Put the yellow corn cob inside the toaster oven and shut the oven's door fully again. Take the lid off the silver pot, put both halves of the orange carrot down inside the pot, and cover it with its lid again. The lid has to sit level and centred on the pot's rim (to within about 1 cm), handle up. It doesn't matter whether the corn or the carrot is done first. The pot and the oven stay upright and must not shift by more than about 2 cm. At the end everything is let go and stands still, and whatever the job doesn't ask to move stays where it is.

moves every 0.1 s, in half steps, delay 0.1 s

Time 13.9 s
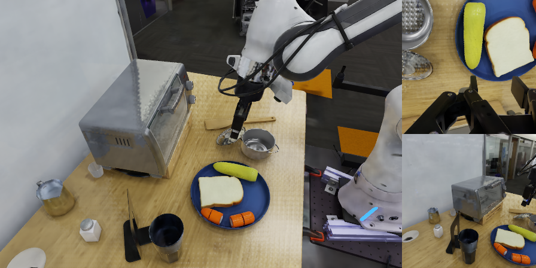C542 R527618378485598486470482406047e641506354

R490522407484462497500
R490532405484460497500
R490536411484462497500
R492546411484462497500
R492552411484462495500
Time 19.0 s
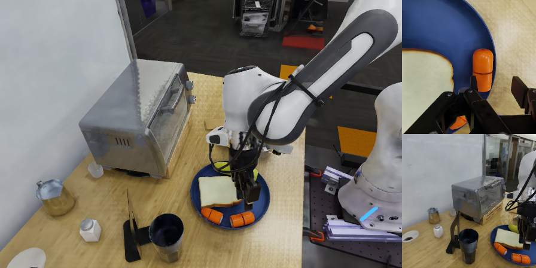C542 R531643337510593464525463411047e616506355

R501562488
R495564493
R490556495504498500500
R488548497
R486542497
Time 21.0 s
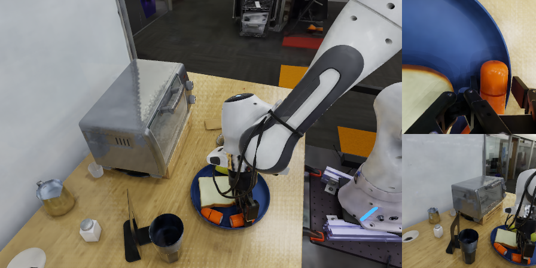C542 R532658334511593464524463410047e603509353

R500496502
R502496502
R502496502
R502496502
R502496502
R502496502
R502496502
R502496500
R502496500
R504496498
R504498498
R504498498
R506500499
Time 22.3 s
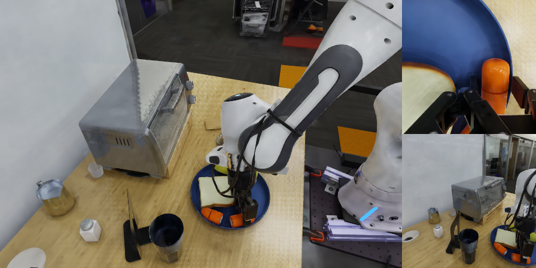C542 R531658334510593464524463410047e603509353

R506500501
R506500501
hold
hold
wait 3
R500500500498498500460
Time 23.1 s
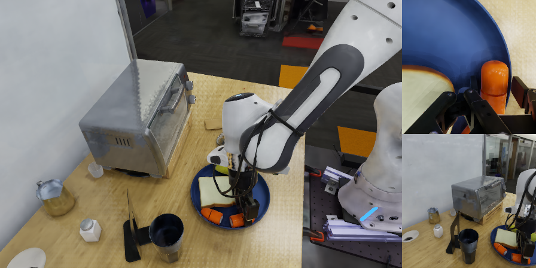C542 R532658334510593464524463410047e603509353

R500500500498498500460
R500500500498500500460
R500500498498500500465
R500500496500500500468
R500500498500500500468
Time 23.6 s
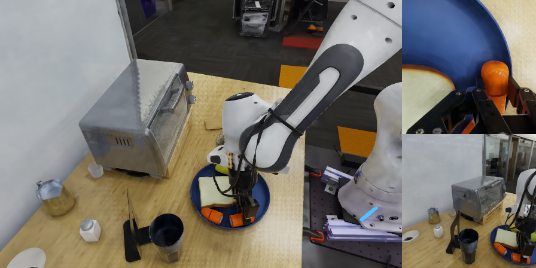C542 R532657334510593464524463410032e604509353

R500500498500500500468
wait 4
R498480502
R498458504502502498490
R498422518508506499490
R501394534516512499490
R506378563522518500490
R518374586526524500490
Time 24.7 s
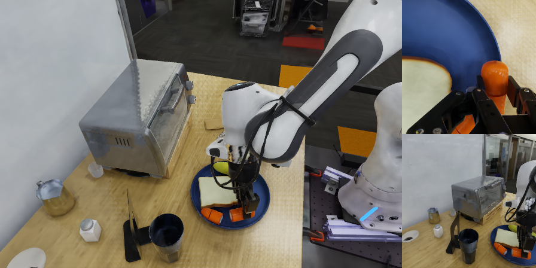C542 R531648336510594467523465409032e612507354

R529396599528524500490
R535420602526524500490
R536442596526522500490
R534460595526520500490
R534470597526520498490
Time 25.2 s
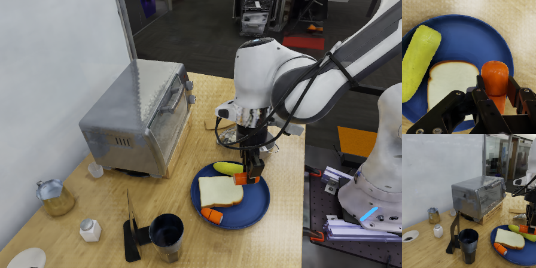C542 R535631352506598479511479403032e632505356

R533476599526520498490
R533482599526522498490
R533488599526522500490
R533492599526520500490
R533498599526520500490
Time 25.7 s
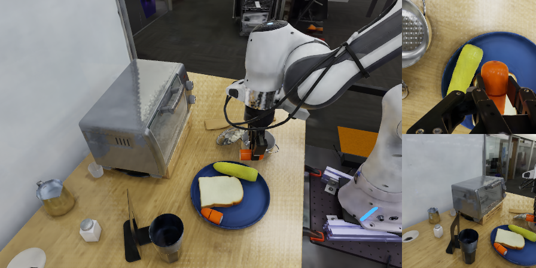C542 R540628370505600492500492400032e640505354

R531504599526520500490
R529508599526520500490
R527516599528518502490
R526522597528518504490
R526526595526518504490
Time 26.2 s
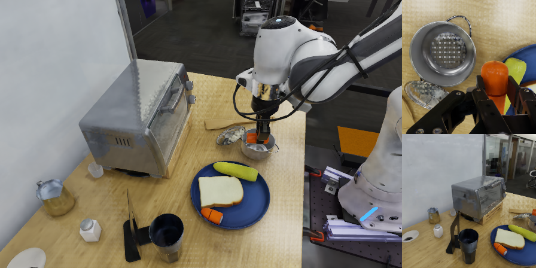C542 R548629388507600505489506401032e643506351

R522528588524516504490
R517530578522514504490
R512530565518510504490
R505528555516508503490
R502524546514508503490
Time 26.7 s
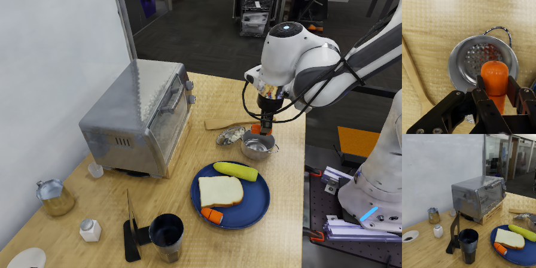C542 R554633402507599515480516403032e642506350

R495518534510506503490
R492518527508504503490
R490518525508502503490
R492520525508502503490
R492520525508502501490
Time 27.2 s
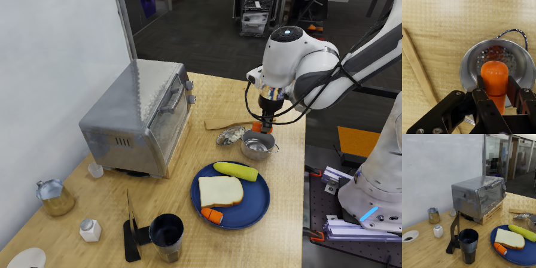C542 R556636406507598518477519405032e639505350

R494520526508502501490
R492520525508502503490
R490516521506502503490
R489514515506502503490
R487510513506500503490
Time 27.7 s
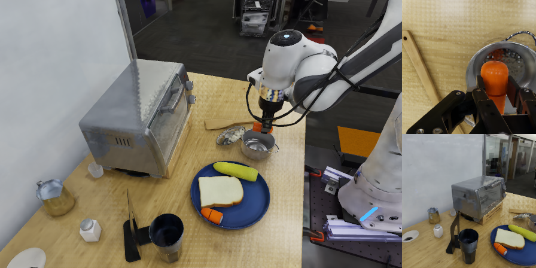C542 R557638409508598519476521405032e637505351

R485508511506500503490
R485506511506500503490
R485506511506500505490
R487506509
R493504505
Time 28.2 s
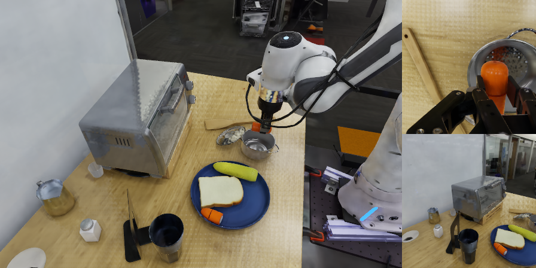C542 R556639410507597521476522405032e636505351

R496502504
hold
hold
hold
hold
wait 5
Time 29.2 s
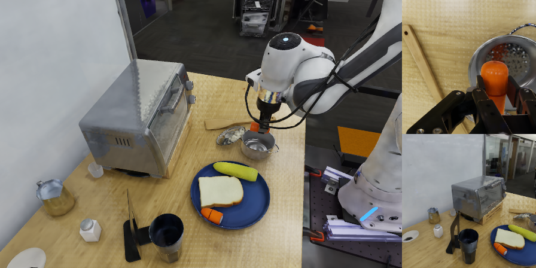C542 R555639410506597522476523406032e634505352

hold
R500522502
R500546504
R500564502
R500572498
R500568496
R500554496
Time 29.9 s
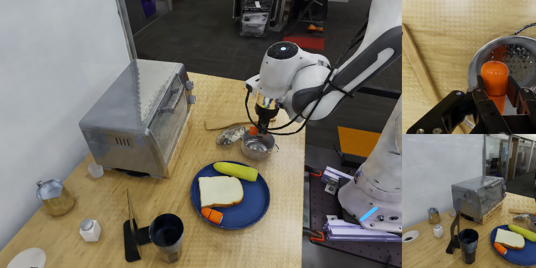C542 R555646411506597523476524406032e629505355

R500544496
R498534498
R498528498
R498526500
R498526500
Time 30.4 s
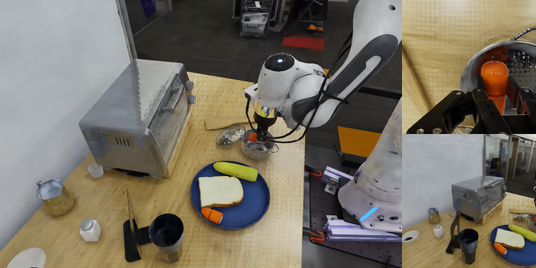C542 R556653411506597522477523406032e621505359

R498526500
R498522500
R496516500
R496510502
R496506502
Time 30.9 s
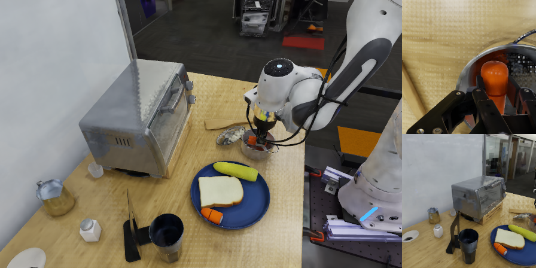C542 R556656410506597522476523406032e618506361

R496504502
R498504500
R498504500
hold
hold
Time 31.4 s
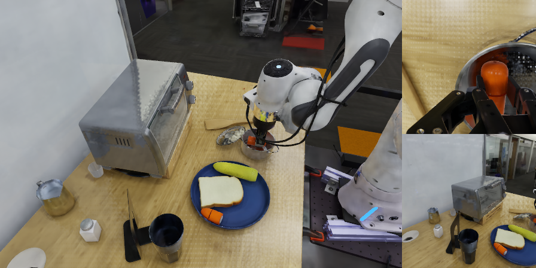C542 R555657411506597522476523406032e618506362

hold
hold
hold
hold
R500500500500500500514
R500500500500500500507
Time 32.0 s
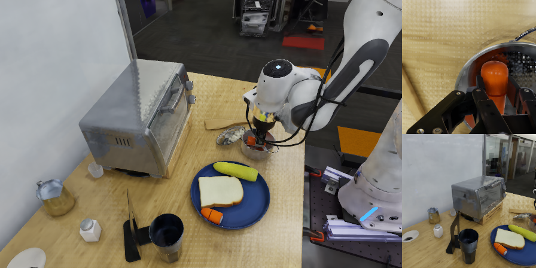C542 R555657411506597522476523406032e617506362

R500500500500500500507
R500500500500500500506
hold
hold
hold
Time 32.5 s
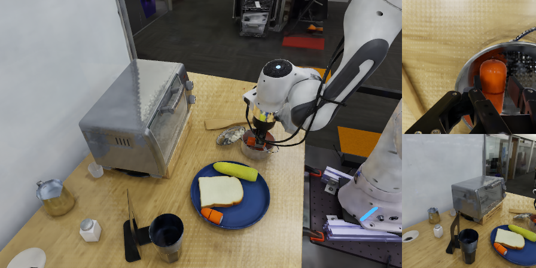C542 R555657411506597522476523406039e618506361

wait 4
R500472498
R500444496
R501422494
R503406488
R495406465496498498500
R485412442490500499500
R475426421484502503500
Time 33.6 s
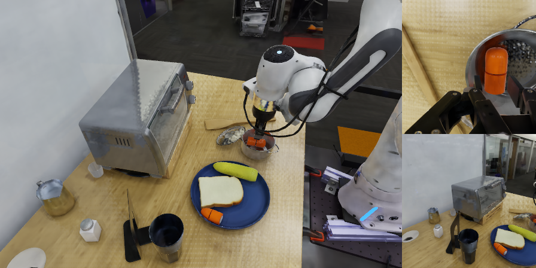C542 R553646411506597523474523406038e626505356

R468438409480502504500
R466446405478502504500
R477460422480502502500
R475466419478502504500
R472470413476504504500
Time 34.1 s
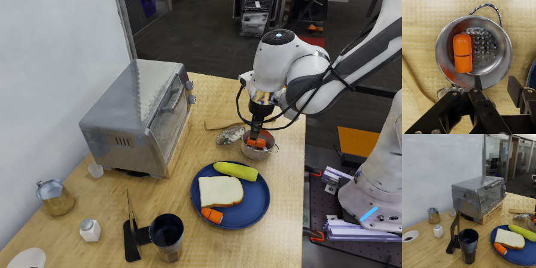C542 R546636398502599514469514406038e635505352

R464470402471504505500
R471472415476502504500
R472476413475502506500
R470478409473502506500
R465480398469504507500
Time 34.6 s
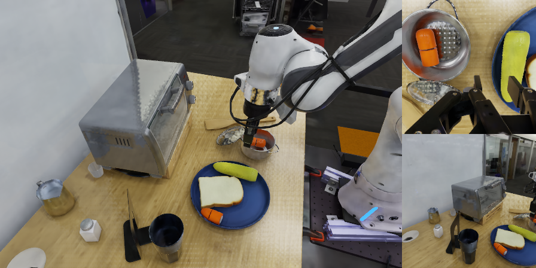C542 R539633386498600503464502407038e636505352

R472482413473502506500
R472488413473502506500
R468494409471504505500
R463498400469504505500
R465500417473502506500
